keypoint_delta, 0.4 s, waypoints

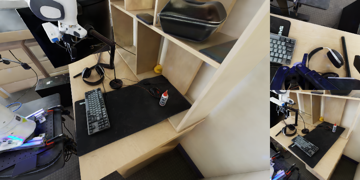R -415 364 630, -36 93 3, -56 -24 79, 88. Camera 672, 0 74 68, 100 0 0

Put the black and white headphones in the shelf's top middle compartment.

R466550503540498532587530501
